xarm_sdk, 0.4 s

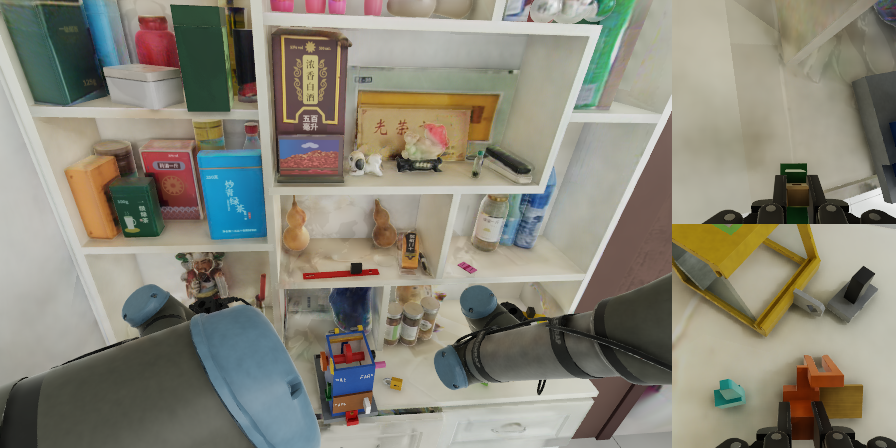R 523 -418 32, 16 -51 -84, -96 -29 0, 17. L 471 251 111, 25 -44 -86, -15 -90 41, 16. Camera -95 108 817, 86 -9 -50, -8 -100 3
right.set_servo_cartesian([522.5, -417.6, 31.7, -179.8, -32.3, -73.1])
right.set_gripper_position(165)
left.set_servo_cartesian([471.0, 251.3, 110.7, 154.5, -16.8, -1.3])
left.set_gripper_position(159)

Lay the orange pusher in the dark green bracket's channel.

right.set_servo_cartesian([522.6, -417.4, 31.7, -179.8, -32.3, -73.1])
right.set_gripper_position(0)
left.set_servo_cartesian([430.3, 219.3, 125.9, 140.0, 9.7, 26.5])
left.set_gripper_position(0)
